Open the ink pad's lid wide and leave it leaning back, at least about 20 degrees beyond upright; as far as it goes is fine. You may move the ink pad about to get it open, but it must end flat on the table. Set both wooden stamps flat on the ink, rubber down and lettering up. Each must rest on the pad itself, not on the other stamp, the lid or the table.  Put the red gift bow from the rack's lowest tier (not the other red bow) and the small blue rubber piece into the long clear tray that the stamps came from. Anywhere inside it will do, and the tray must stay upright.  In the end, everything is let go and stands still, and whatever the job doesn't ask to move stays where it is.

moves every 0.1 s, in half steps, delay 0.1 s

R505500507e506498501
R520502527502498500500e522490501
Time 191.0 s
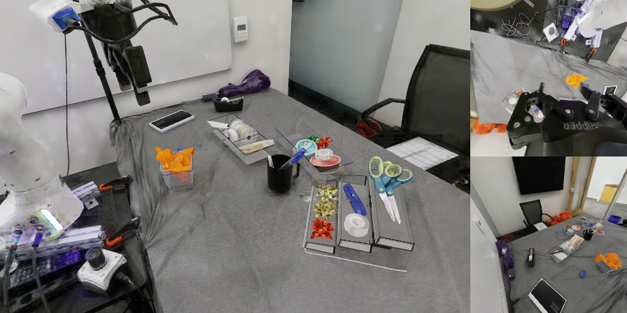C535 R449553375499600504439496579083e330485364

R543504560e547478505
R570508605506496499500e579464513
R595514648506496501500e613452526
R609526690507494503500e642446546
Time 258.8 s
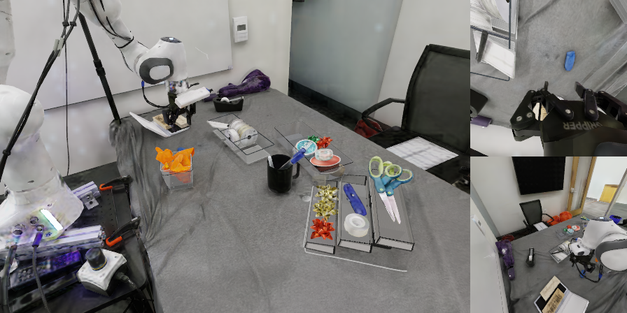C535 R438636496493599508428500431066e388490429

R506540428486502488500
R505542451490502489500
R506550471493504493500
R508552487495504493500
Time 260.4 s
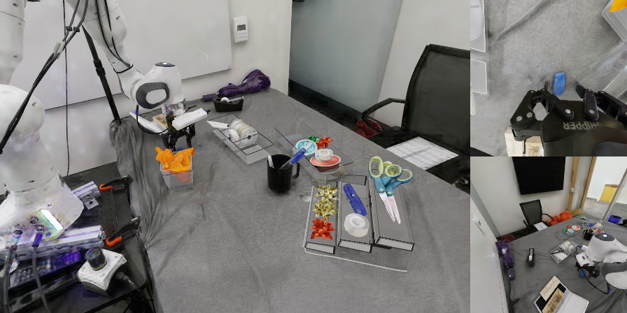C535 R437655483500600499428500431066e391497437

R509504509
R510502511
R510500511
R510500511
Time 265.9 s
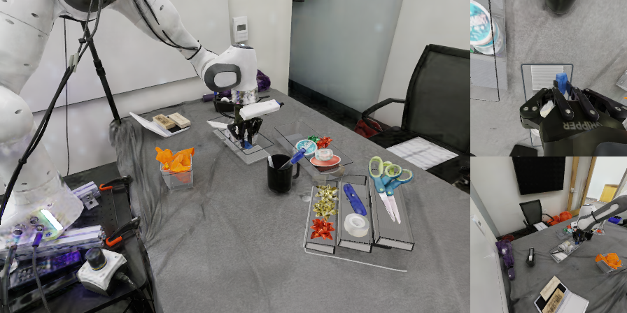C535 R503641466499600497412498453022e412508432

R518542515506500499490
R516532516506500499490
R516528516506500499490
R516526516506500499490
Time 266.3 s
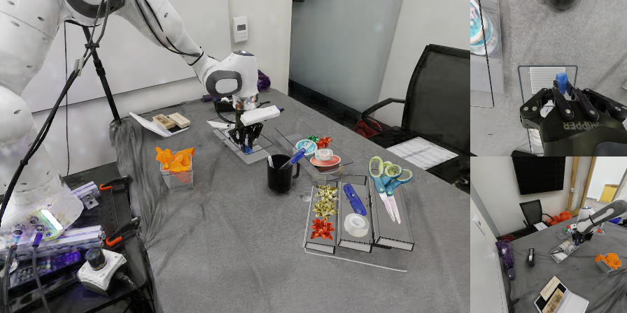C535 R503646466499600497411498454022e414511433

R514528514506500497490
R514530514508500497490
R512532514508500499490
R512526512506498499490
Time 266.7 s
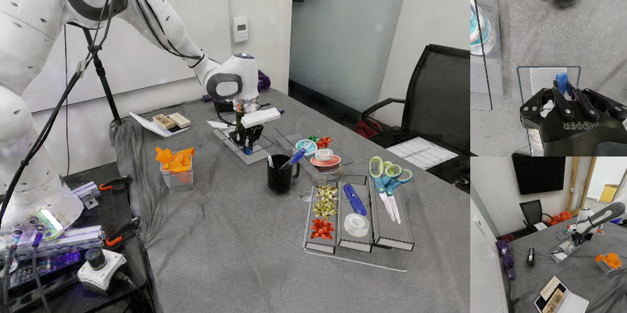C535 R503649466499600497411498454022e415513434

R514520512506498499490
R514514514506498497490
R514512514506500497490
R512512514506500499490
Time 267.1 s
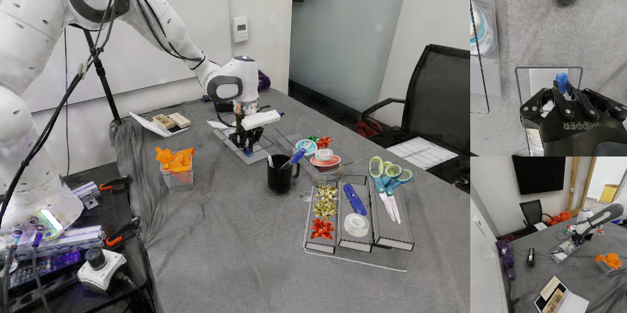C535 R504650466499600497412498453022e416514434

R512512512506500499490
R510512511
R509508505
R505504503
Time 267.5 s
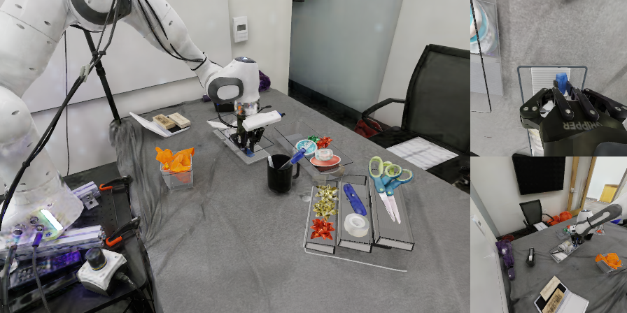C535 R505651467500600499412499453022e417515434

hold
hold
hold
hold
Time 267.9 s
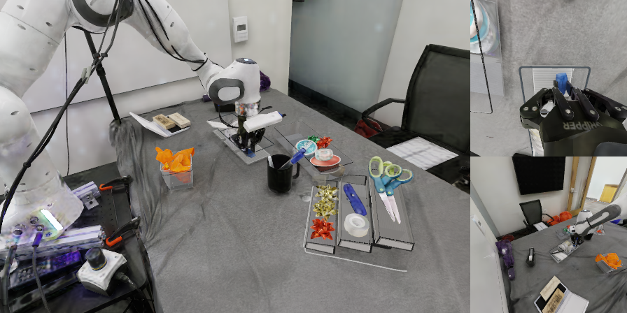C535 R505652468500600500412500453022e417515434

hold
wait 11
R498500498500500500514
R498500498500500500514
R498500498500500500514
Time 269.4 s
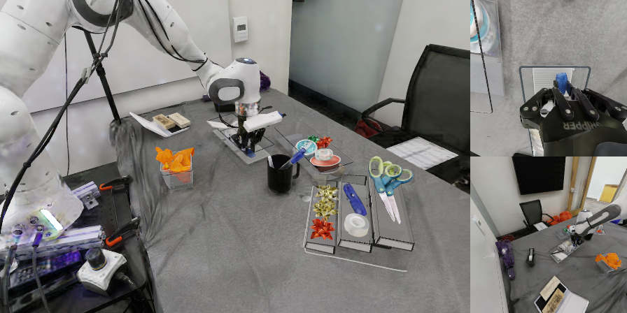C535 R505652468500600500412500453026e417515434

R498498498500500500507
hold
hold
hold
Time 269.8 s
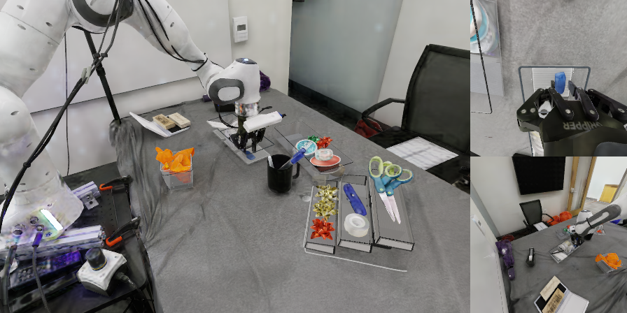C535 R505652468500600500412500453037e417515434

hold
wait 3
R500472500
R500444500
R500416498
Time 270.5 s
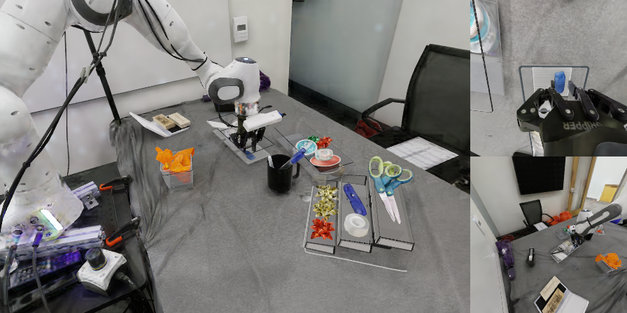C535 R505650468500600500412500453037e417514433

R495400495498504502500
R495400479497518505500
R496408462497532505500
R499424450495546505500
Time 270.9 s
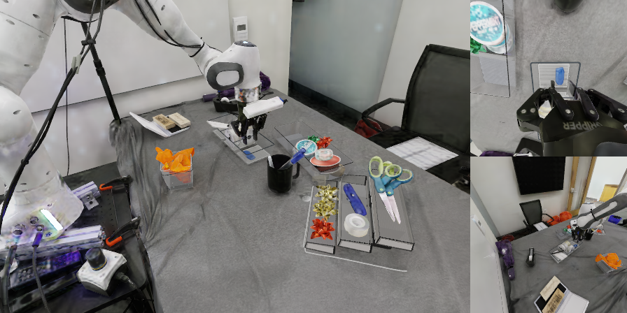C535 R507637468502600502410503456037e413508431

R498438446495552505500
R498446448495554505500
R499448452495556505500
R501448455495556505500
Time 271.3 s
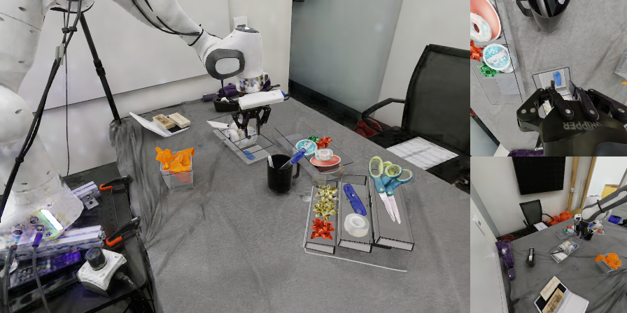C535 R509627461502600502402502479037e410502427

R502446457497556505500
R504444457497556505500
R504444457497556505500
R504444457497558505500
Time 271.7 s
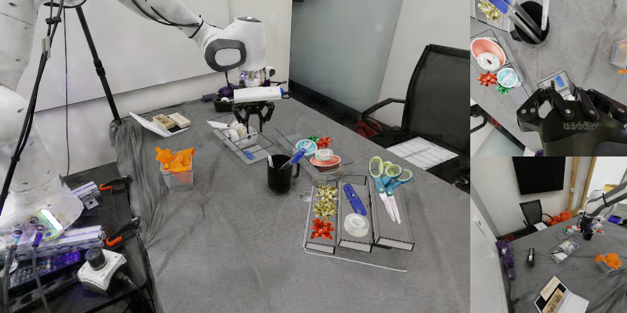C535 R511619454502600501400502505037e407498425

R504444459499558504500
R504446457499558504500
R506448457499556504500
R507452454499556504500
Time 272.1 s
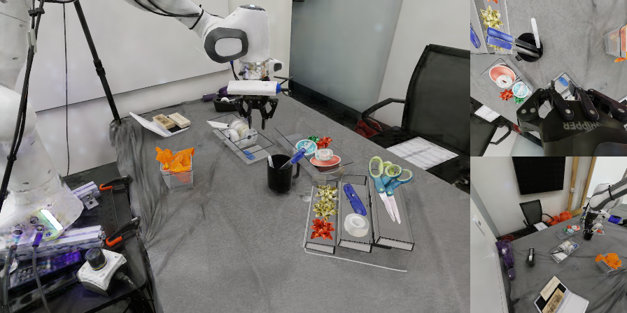C535 R512612447502600501405501531037e405495422

R511454454497556505500
R513460452497558505500
R517462451497558505500
R521466450499558504500
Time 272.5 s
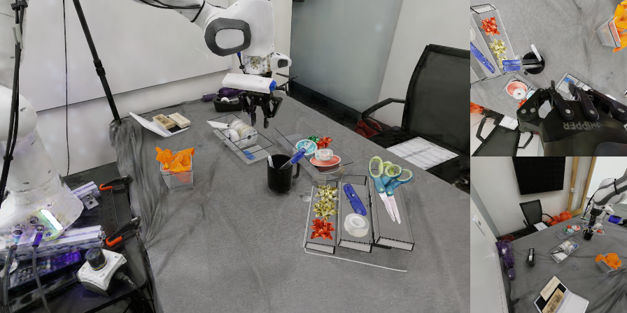C535 R515606438501600501417501555037e404493420

R527468448498556502500
R530472445496556503500
R534474442497556505500
R539480438497558505500
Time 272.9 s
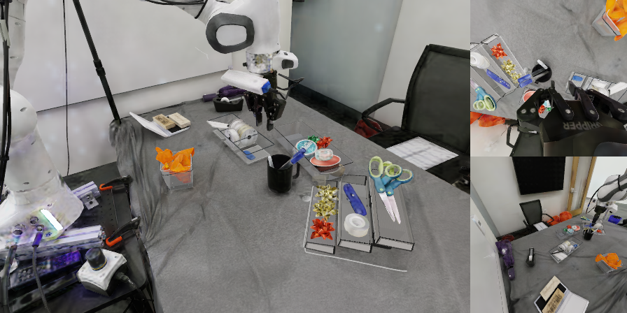C535 R517602429502600501434500576037e405492418

R547486432497558505500
R552494428494558503500
R554500427495556505500
R556502429493556505500
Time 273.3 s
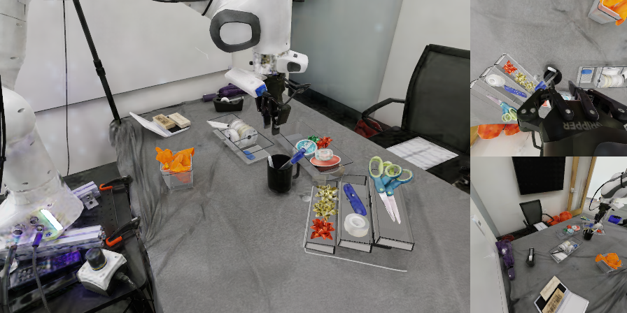C535 R521600418502600503457498590037e407493417

R556502429493556505500
R558502429493556505500
R558502429493556505500
R558504427493556505500
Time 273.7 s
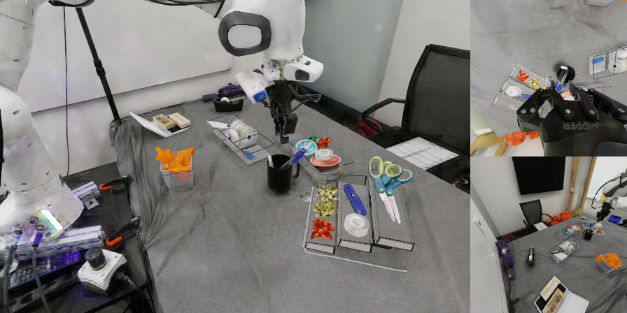C535 R527600407502600503483497599037e412496416

R558504427493556505500
R560514424493554505500
R562522424495552505500
R552524442495540507500
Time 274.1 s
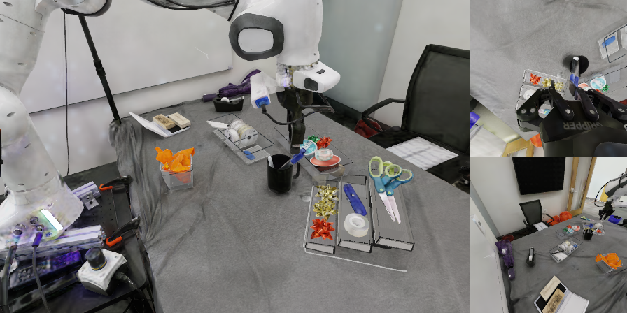C535 R533600394503600503510497599037e418500414

R553538446493532507500
R553550450493528507500
R557560449493526507500
R548552467495518507500
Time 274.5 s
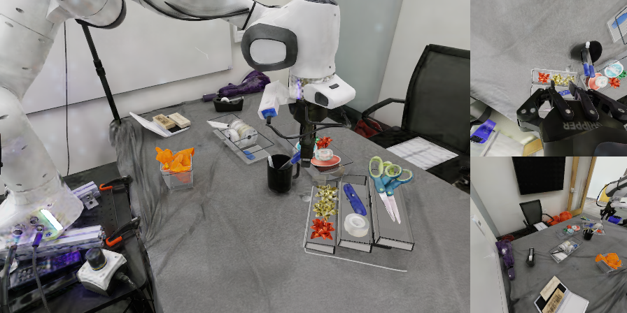C535 R539604384503600502526497597037e424506412

R546562471495512507500
R547570475497508507500
R549576475497506507500
R543568479497504507500
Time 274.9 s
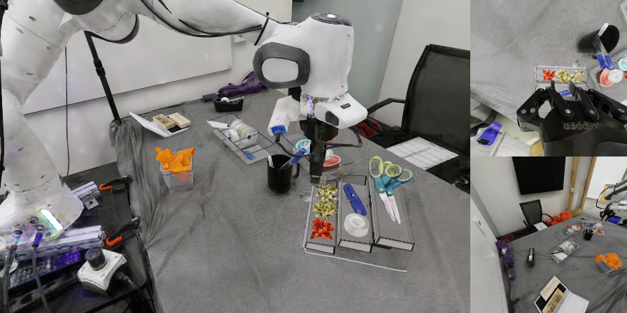C535 R543612378502600501531498595037e430514410

R540564480497504507500
R536558487497502505500
R533552491
R531548493
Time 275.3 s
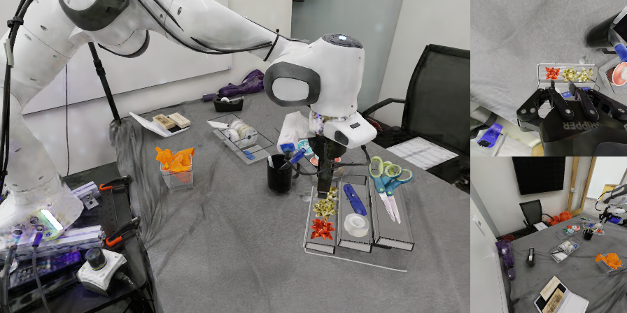C535 R547619374502600500532499595037e435521407

R529542494
R526538496
R524536498
R520534499
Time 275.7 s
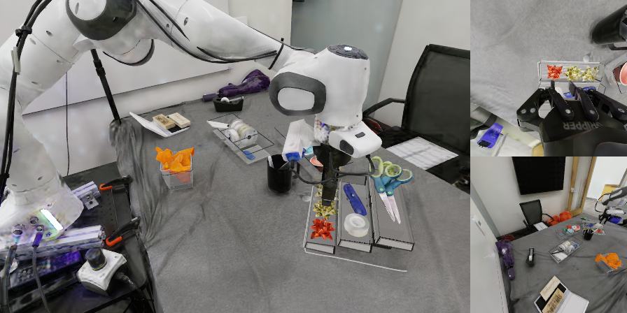C535 R549623371502600500532500595037e437525406

R520534501
R520534499
R516530502
R515526504
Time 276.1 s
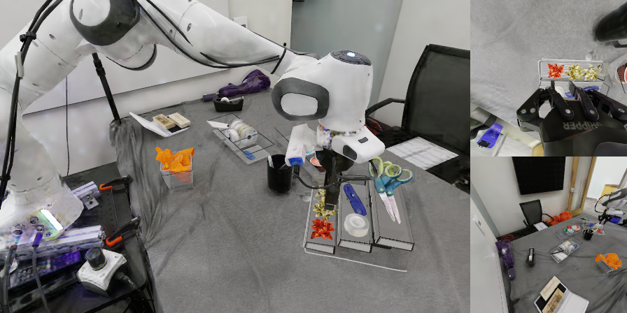C535 R551626370502600500532500595037e438527404

R511522508
R510520511
R510520511
R507520509
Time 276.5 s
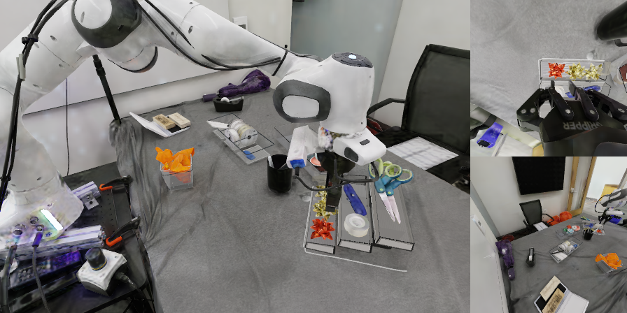C535 R552626370502600499532500595037e439528404

R507518507
R507510505
R505500505
R503494504
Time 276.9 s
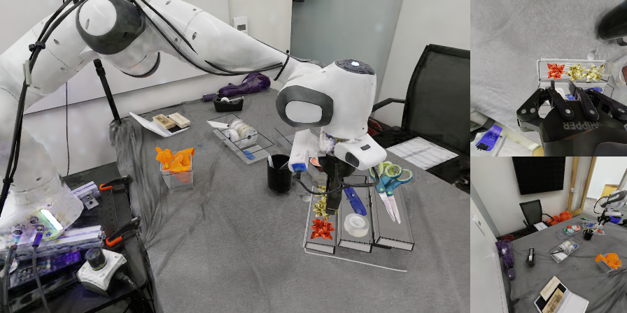C535 R552630371500600500532500595037e440531403

R500492502
R498494498
R495496497
R495498497
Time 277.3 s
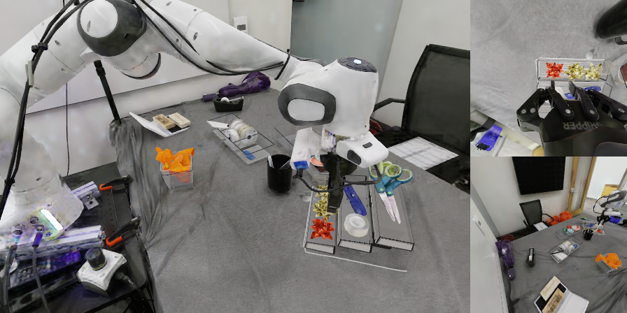C535 R553629371500600500532500595037e440531403

R496498499
R496498501
R496498501
R496498501
R496498501
R496498501
R496498501
hold
R496498501
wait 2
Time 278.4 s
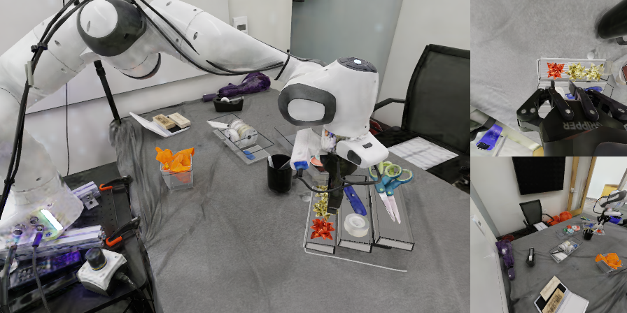C535 R553629371500600499532501595037e440531403

hold
hold
hold
hold
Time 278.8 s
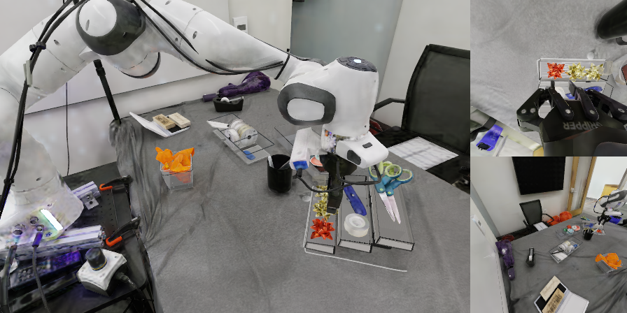C535 R552628371500600499533501594037e440531403

hold
hold
hold
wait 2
R496530499502500500529
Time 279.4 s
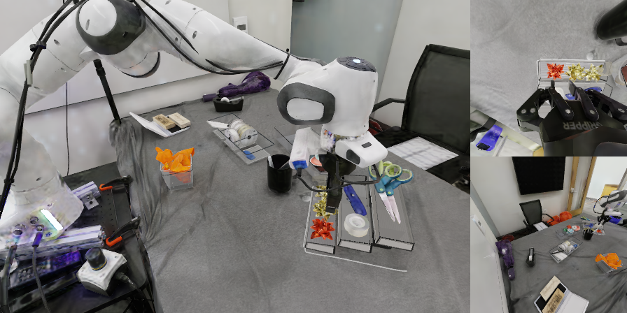C535 R552629371500600499533501595037e440531403

R488560498502502500529
R490556498502502500527
R493570495500500498517
R499574494499500496508
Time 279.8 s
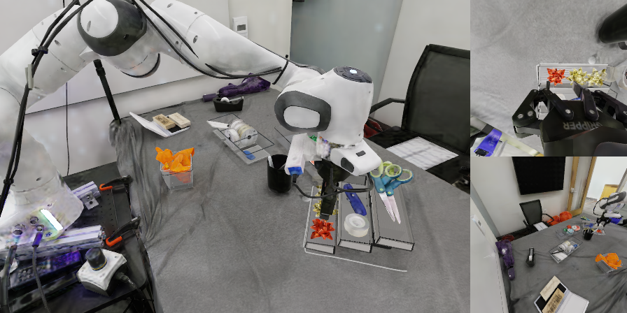C535 R549634372497600501534500594061e440531403

R505566493499500494500
R511564492499500492500
R515558492499498492500
R517546491501498492500
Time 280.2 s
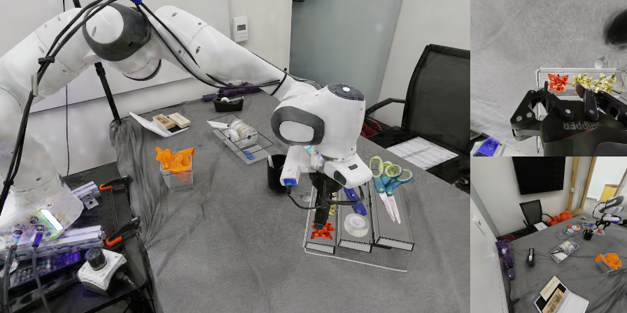C535 R547642372497600500534501594066e441534404

R519544491501498494500
R521540491501498494500
R523534489501498492500
R525532488501498492500
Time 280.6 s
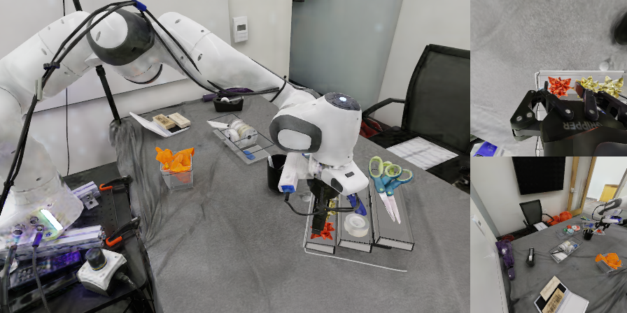C535 R546647372496600500534501594066e441536404

R525532488501498492500
R525530490501498492500
R525532490501498492500
R525534490501498494500
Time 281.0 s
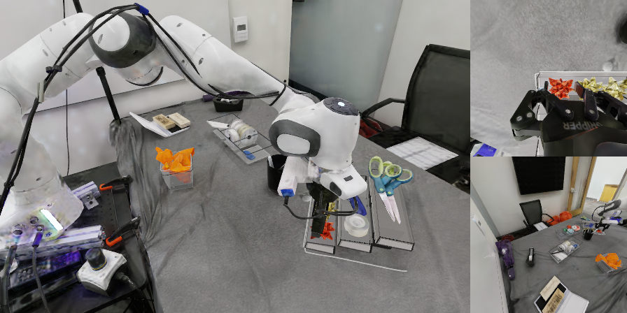C535 R546649372497600500535502594066e442537404

R525532490501498494500
R527526490501498492500
R527520490501498492500
R527516492501498492500
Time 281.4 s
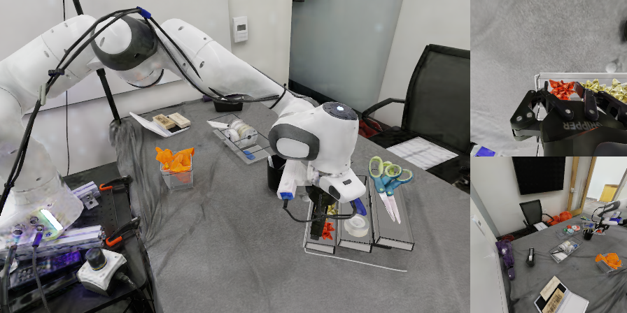C535 R545651371496600499535502594066e442538404

R527516492501498492500
R527516492501498494500
R521514493501498494500
R515512492
